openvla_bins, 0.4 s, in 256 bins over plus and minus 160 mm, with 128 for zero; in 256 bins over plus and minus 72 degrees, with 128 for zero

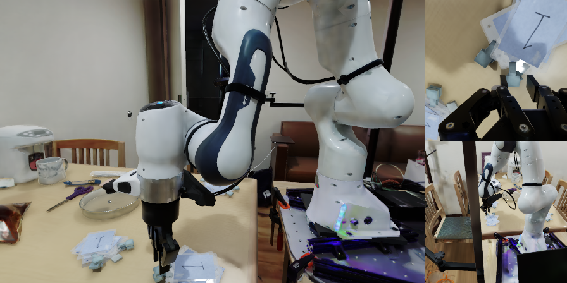R -113 265 474, -6 96 27, 53 26 -81, 33. Camera 417, 1 -97 -23

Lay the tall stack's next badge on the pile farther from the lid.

128 130 129 128 128 128 96
